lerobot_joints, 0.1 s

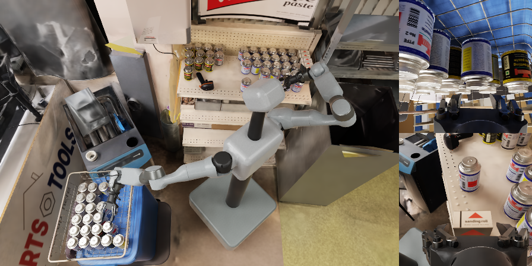R joints -9 -69 -36 116 80 -10 -68, 212 -457 94, 57 35 -74, 52 -85 1, 89. L joints 161 29 -81 -42 28 25 81, 270 870 -172, -53 74 -40, -84 -53 14, 56. Camera -381 694 1503, 39 -33 -86, -65 -76 0
{"right_j1.pos": -9.1, "right_j2.pos": -68.8, "right_j3.pos": -36.1, "right_j4.pos": 116.3, "right_j5.pos": 80.4, "right_j6.pos": -10.4, "right_j7.pos": -67.8, "right_grip.pos": 100, "left_j1.pos": 160.7, "left_j2.pos": 28.7, "left_j3.pos": -80.7, "left_j4.pos": -41.8, "left_j5.pos": 28.3, "left_j6.pos": 25.0, "left_j7.pos": 81.3, "left_grip.pos": 63}

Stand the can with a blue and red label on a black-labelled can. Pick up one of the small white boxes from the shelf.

{"right_j1.pos": -9.3, "right_j2.pos": -67.5, "right_j3.pos": -36.5, "right_j4.pos": 117.8, "right_j5.pos": 80.4, "right_j6.pos": -10.6, "right_j7.pos": -65.3, "right_grip.pos": 100, "left_j1.pos": 164.0, "left_j2.pos": 30.0, "left_j3.pos": -80.3, "left_j4.pos": -38.5, "left_j5.pos": 25.6, "left_j6.pos": 25.0, "left_j7.pos": 79.2, "left_grip.pos": 63}
